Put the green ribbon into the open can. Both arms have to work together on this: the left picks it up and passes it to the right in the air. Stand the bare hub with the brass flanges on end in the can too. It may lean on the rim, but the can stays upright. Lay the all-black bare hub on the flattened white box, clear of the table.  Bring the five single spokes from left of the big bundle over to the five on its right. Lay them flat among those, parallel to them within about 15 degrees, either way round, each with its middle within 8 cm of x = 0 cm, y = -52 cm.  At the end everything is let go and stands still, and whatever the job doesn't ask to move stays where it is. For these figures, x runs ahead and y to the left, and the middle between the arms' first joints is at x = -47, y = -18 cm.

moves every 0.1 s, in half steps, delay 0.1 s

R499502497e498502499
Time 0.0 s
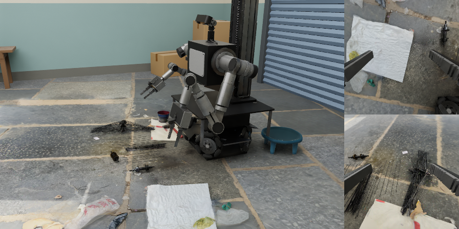C520 R444662782425560473466499594093e558644837 L498663588473596490467500595092e554647599

R496510494494504498500e496506494
R490518488487508493500e489510490
R485526478481510489500e480518484
R482532468477510487500e480520480
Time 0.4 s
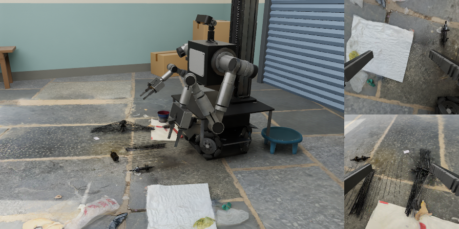C520 R443665780426561472470507595093e556645836 L498663588473596490467500595092e554647599

R479540458473512486500e475522476
R475546451468516482500e469524474
R474550437466516482500e462526469
R474552429467516480500e456526467
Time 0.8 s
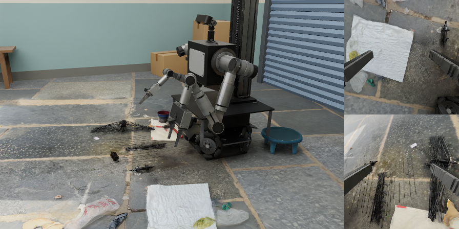C520 R439674770430563466482531593093e549650831 L498663588473596490467500595092e554647599

R473554420464518476500e450528463
R472554411465518475500e445526459
R476556406467516473500e441524458
R476552402469516474500e436520458
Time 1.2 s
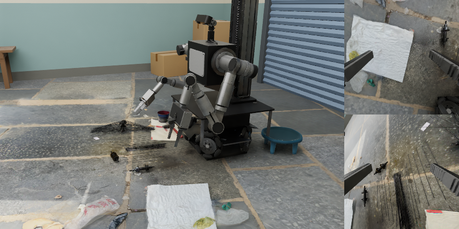C520 R433686752437565457503557582093e538656824 L498663588473596490467500595092e554647599

R480552397472516473500e431516454
R481550400476516472500e430512454
R481548400478516473500e428508453
R480546408482516474500e430504454
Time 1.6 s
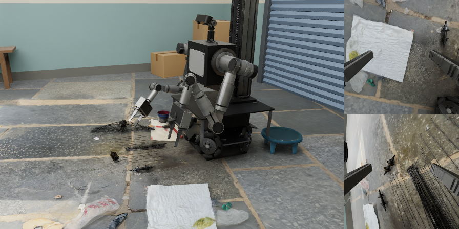C520 R429698731445568451526569567093e524659815 L498663588473596490467500595092e554647599

R480542414485516476500e430498454
R478538424488518479500e433494457
R475536434492518482500e436490460
R472536448495518485500e438486461
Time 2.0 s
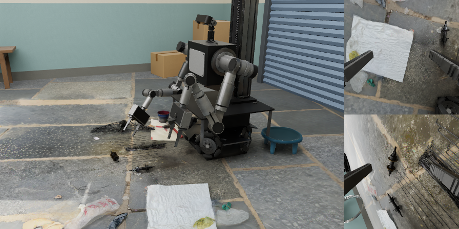C520 R424708714451572451548569554093e509659805 L498663588473596490467500595092e554647599

R469530457496518488500e443484465
R466526464498516489500e444482465
R465522475499516491500e452480468
R462516480499516496500e457480472
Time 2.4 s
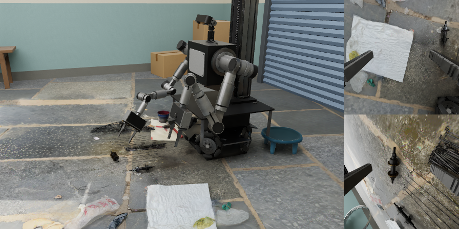C520 R417715706451576456561565545093e496655798 L498663588473596490467500595092e554647599

R464512487499514497500e462482476
R469508493499512497500e469484480
R473506497501510498500e474486482
R480502495500508500500e482490485
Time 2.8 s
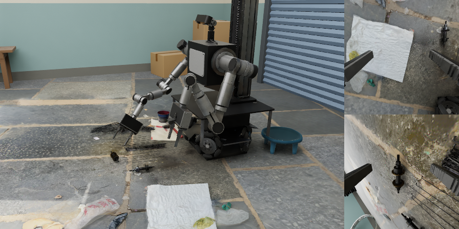C520 R410717704449577461567564537093e489652794 L498663588473596490467500595092e554647599

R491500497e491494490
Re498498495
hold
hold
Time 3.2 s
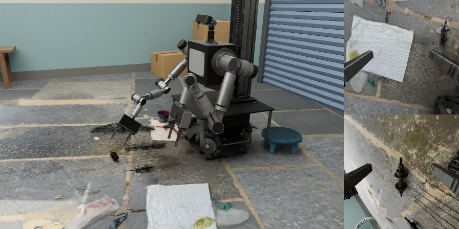C520 R408718704448576462568564535093e487650792 L498663588473596490467500595092e554647599

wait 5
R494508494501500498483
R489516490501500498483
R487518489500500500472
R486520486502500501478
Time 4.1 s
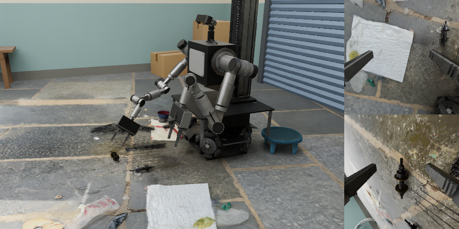C520 R406720703448577463569563535074e486649790 L498663588473596490467500595092e554647599

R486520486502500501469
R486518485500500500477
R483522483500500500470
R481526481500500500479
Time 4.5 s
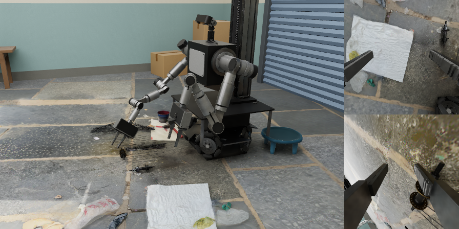C520 R403725700448577464569563536037e484647784 L498663588473596490467500595092e554647599

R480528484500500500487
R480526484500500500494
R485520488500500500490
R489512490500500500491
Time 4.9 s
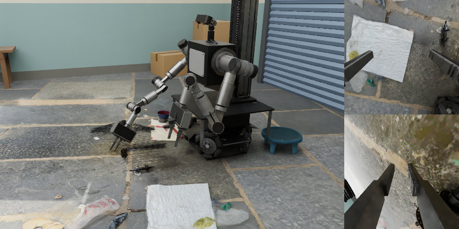C520 R399731697448577464569563536018e482643776 L498663588473596490467500595092e554647599

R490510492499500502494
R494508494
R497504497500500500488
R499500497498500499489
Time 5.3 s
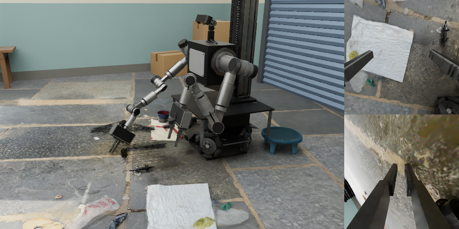C520 R397733695448577463568564536007e481640771 L498663588473596490467500595092e554647599

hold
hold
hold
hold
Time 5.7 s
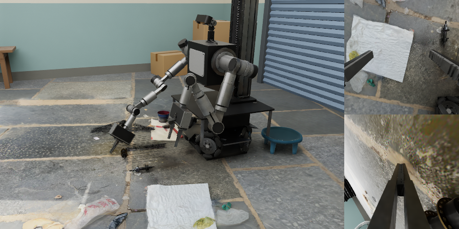C520 R397733695448577463568564536000e481640772 L498663588473596490467500595092e554647599

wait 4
R507486505500500500514
R514474509500500500506
R526460528503502492500
R540446538502504484500
R544460543499510468509
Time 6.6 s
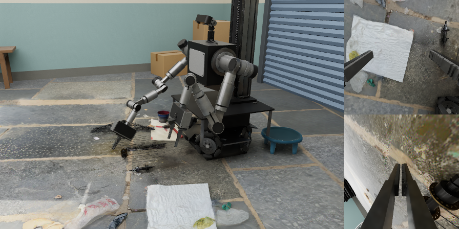C520 R402725697451579463571561535003e481644780 L498663588473596490467500595092e554647599

R541480546499514455509
R537488545499516451508
R534486542498514453500
R530490536500512460505
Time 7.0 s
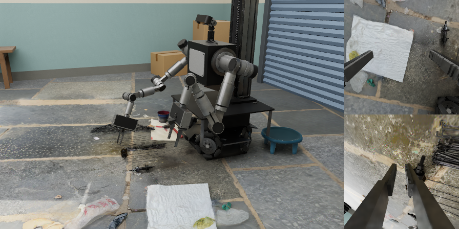C520 R411721707475591466590534526015e477643786 L498663588473596490467500595092e554647599

R524492528499510468500
R515494518499508478500
R509496512500504487500
R504496506500502494500
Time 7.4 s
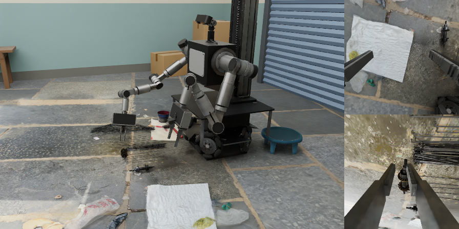C520 R415719713492594467597515520018e473639786 L498663588473596490467500595092e554647599

hold
hold
hold
R501516492
R501532485
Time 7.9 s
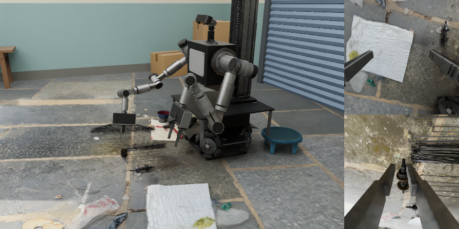C520 R416720713494594467597513519018e473639785 L498663588473596490467500595092e554647599

R502542482500498500500
R501550479
R502540484500500500494
R502526488498500499494
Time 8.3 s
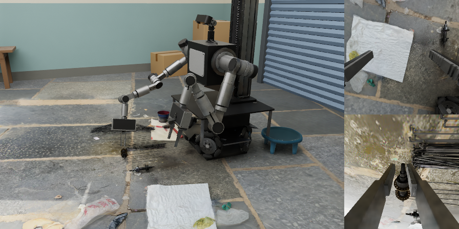C520 R416730710494594468597512520016e473636778 L498663588473596490467500595092e554647599

R503520492500500500494
R500516494
R499508496500500500488
R501502498500500500489
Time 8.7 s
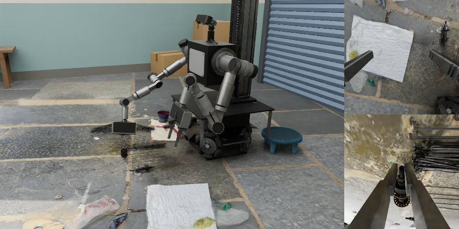C520 R416733709494594468597513520009e472635775 L498663588473596490467500595092e554647599

R500500500500500500494
R500500500500500500494
R501500498500500500494
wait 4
R505484504
R508468507
R515454522502498501494
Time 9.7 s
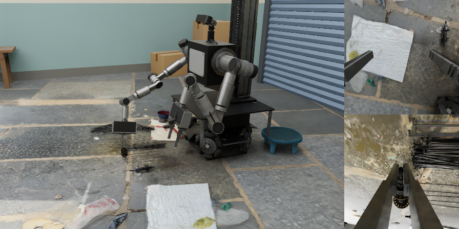C520 R417730708494594467597513520007e473636777 L498663588473596490467500595092e554647599

R513438534506496502494
R507434564518490509494
R498430589526484516494
R495428598530482517494
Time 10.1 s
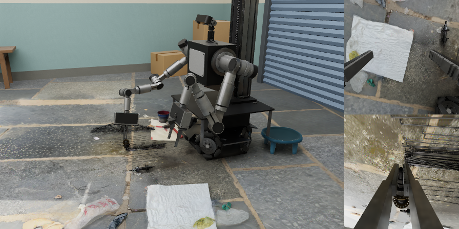C520 R419717718492596475595515527007e474640788 L498663588473596490467500595092e554647599

R492426599532482518494
R498432601532482518494
R496428600529482519494
R506434602530482517494
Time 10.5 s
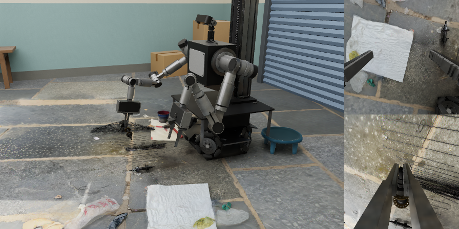C520 R418701739481598496588519544007e471640799 L498663588473596490467500595092e554647599

R515436607531482520494
R528444606531482520494
R536452608532484518494
R544458607530484517494
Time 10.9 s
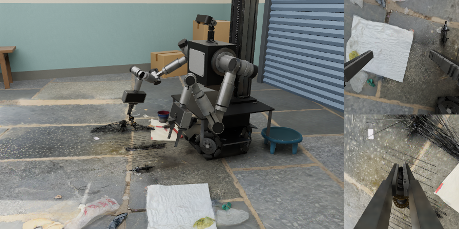C520 R422687761466593514577519560007e470638812 L498663588473596490467500595092e554647599

R552464604528484516494
R559470602528484516494
R565474602528484516494
R568480601527484514494
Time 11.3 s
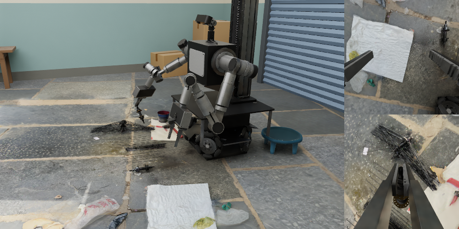C520 R434680783452583528567514573007e473638826 L498663588473596490467500595092e554647599

R569480599527484514494
R565482591525486513494
R561482585522488514494
R551486571519490511494e544500548
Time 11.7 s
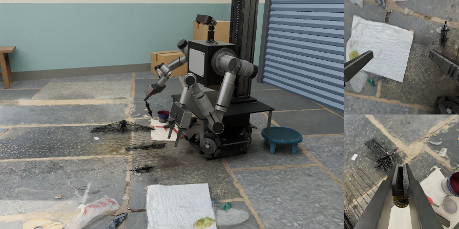C520 R448675804439571536556506582007e480636840 L498663588473596490467500595092e554647599

R542488555514490507494e548504543
R529492538509494505494
R518496526507496505494
R508498513
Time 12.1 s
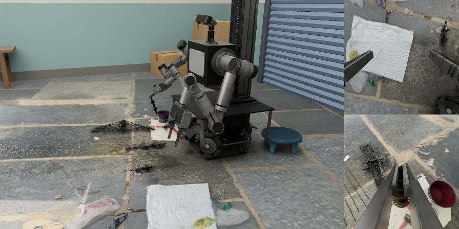C520 R456673814433564539551500586007e488636848 L498663588473596490467500595092e554647599

Re516506504
Re515508501
hold
hold
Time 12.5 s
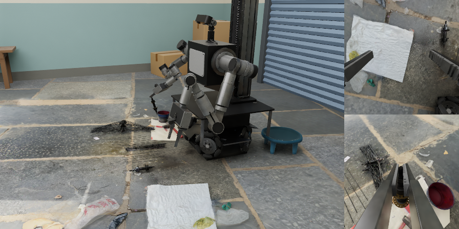C520 R457673816433562539550500586007e490636850 L498663588473596490467500595092e554647599

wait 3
R509498512501502503494 L506506496501508498500
R517498523502502507494 L513510492499516497500
R533496546502500513494e562492548 L524518485498530495495
R544494562505500517494e585482566 L532526482498542493495
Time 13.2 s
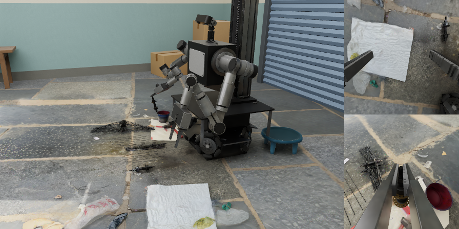C520 R459672819430559540551502586007e494635853 L499664587474596493477501597091e557647597

R558494580507502522494 L540530476496546492494
R566492589506502525494 L543534475497550490500
R568490595508500526494 L545536474499552491494
R565492591508500526494e619426566 L545534476499552491500
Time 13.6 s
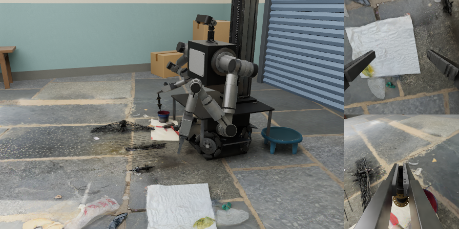C520 R471671836421544543551508585007e512628867 L507671582478597500515504599084e569647588

R559516578508500520494 L545534476497552490494
R548542562506500513494 L545534474496552492500
R525556532502500507494 L547538474496552492495
R509566510 L550542473496550492500
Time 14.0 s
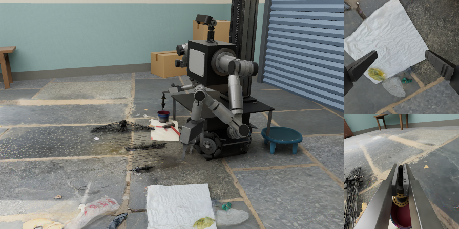C520 R482676851416531545550512586007e529619874 L517678577485599505553504585078e582644580

R504570501e536522483 L552546472496550492494
R502566501e541522481 L554548475496552492495
R505556504 L559556472496552492494
R505542504 L561558471496552494500
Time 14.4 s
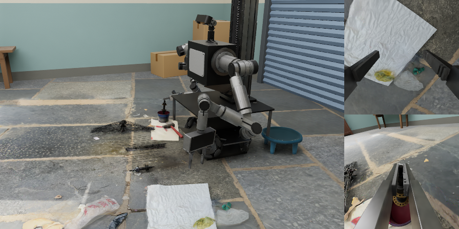C520 R483690852416531545550512586007e535624871 L528688571492599507582502557071e595640576

R502532505 L566566470495552496495
R502524505e537502492 L568572471495550496500
R501512503e544494495 L578580473495550496495
R506504500 L579584469494552498500
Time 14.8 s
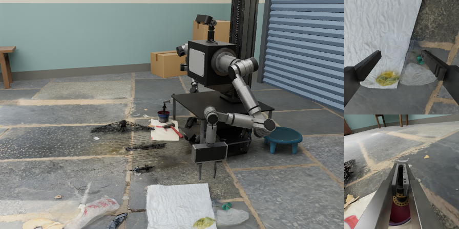C520 R483697853416531544550512586007e539626869 L543705564497600505599502514064e612636576

L580582471495548496500
L571576472494544498500
Re531492496 L559564477496538499500
Re538492495 L548550483498530499500
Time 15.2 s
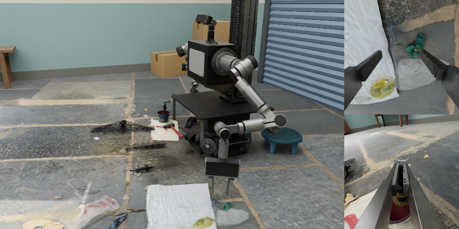C520 R483697853416531544550513586007e541625869 L557720558500600502599501483063e623632578

L534532489498520499495
L522522493498512499495
L510512497500506500500
L503504499
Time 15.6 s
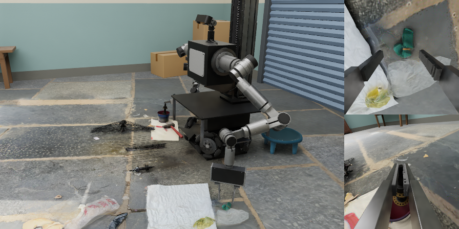C520 R484697853416531544550512586007e545624868 L563726555499600500595501470059e627630579

hold
hold
hold
hold
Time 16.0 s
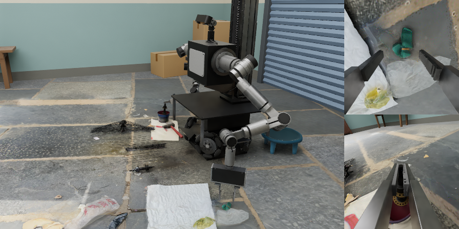C520 R483697853416531544550513586007e545624868 L563726555500600500595500470059e627630579

hold
R501504504 L502516501500496500500
R502508507499500497494 L504534501500494500500
R502510507 L502542501
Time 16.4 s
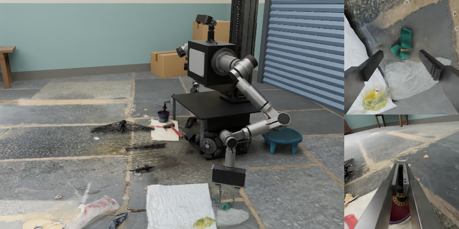C520 R483697853416532544550512586007e546624868 L564729555500600500596500471059e627631579

R502510507499500497494 L500542500500498500500
R501506504499500497514e513492500 L500532500
R500502500500500500508e515494499 L500520500
R500502500500500500520 L498508499500500500476
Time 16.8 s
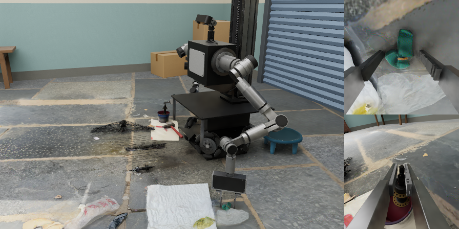C520 R483698855417533544550512585014e546623869 L565736555500600500596500473059e625634581

R500500500500500500515 L500500500
R500500500500500500508 L500500500500500500510
L504488499500500500514
L502486501500500500508
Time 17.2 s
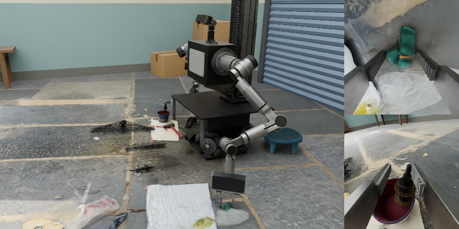C520 R483699855417533544550512586031e547623868 L564736555500600500596500473054e625634581

hold
hold
hold
hold
R510488495500500500514 L500500500500500500476
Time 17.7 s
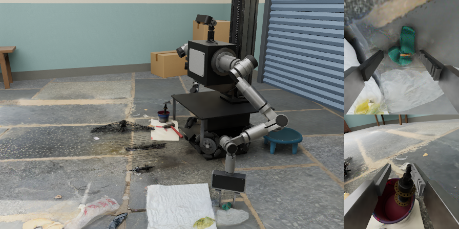C520 R483699855417533544550512586031e547623869 L564735555499600500596501473058e625633581

R518474492500500500514 L500502500500500500476
R526464488500500500527 L500500500500500500486
R531458486500498500521
R524468487501498498521
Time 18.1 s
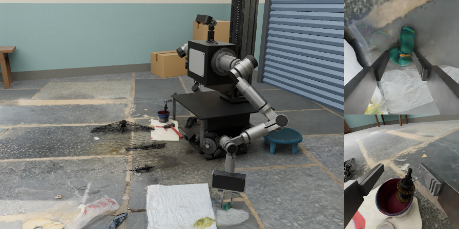C520 R488693852416533544550513586060e549621869 L564735555499600500596500473037e625633581

R518478492501500498511
R510488497
hold
hold
